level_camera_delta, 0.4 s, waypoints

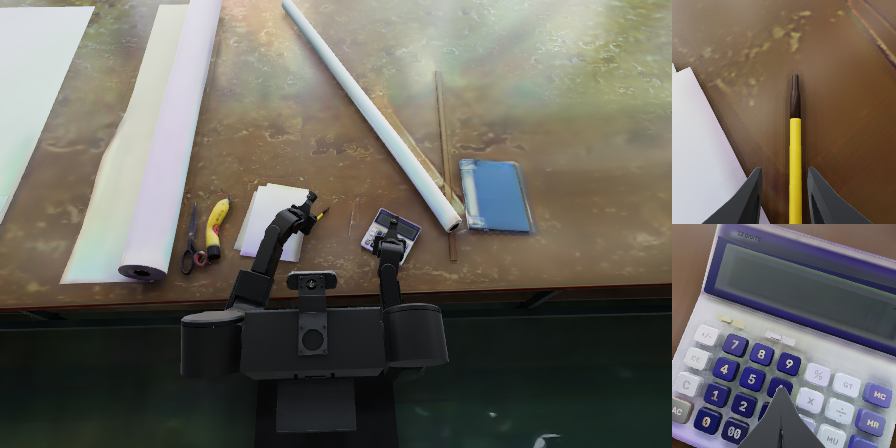R 188 1174 563, 11 79 60, 98 1 -19, 0. L -79 1179 661, 40 76 51, 79 0 -62, 29. Camera 1213, 1 88 48, 100 -1 0

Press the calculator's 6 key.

R500510502500500500500 L500500500500500500501
